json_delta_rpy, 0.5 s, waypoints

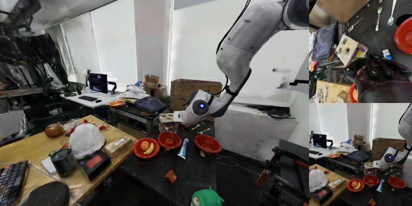R 653 -26 146, 51 -46 -73, -84 -7 -54, 15. Camera 324 527 565, 70 -62 -36, -66 -75 1

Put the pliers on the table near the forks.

{"arm": {"position": {"x": -0.2, "y": -2.4, "z": -1.5}, "rotation": {"roll": -0.3, "pitch": 0.0, "yaw": -0.1}, "grip": 0.00}}
